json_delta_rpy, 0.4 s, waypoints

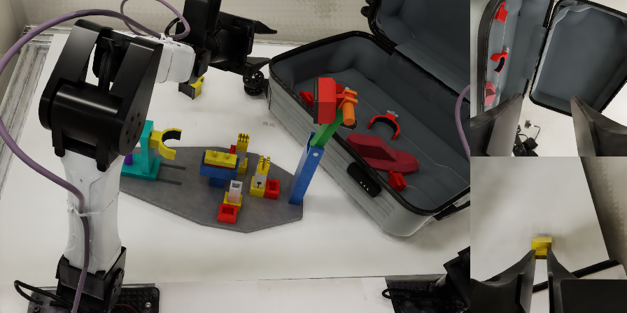R 110 -523 52, 58 -21 -79, -35 -94 -1, 12. L 446 10 221, 64 -70 -31, 40 -4 92, 51. Camera -252 190 710, 63 -15 -76, -8 -99 13

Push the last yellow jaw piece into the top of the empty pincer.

{"right": {"position": {"x": 5.0, "y": 15.3, "z": 69.0}, "rotation": {"roll": 2.4, "pitch": -1.8, "yaw": 0.0}, "grip": 0.00}, "left": {"position": {"x": 3.7, "y": -6.0, "z": 4.4}, "rotation": {"roll": -0.9, "pitch": -1.1, "yaw": -0.6}, "grip": 0.60}}
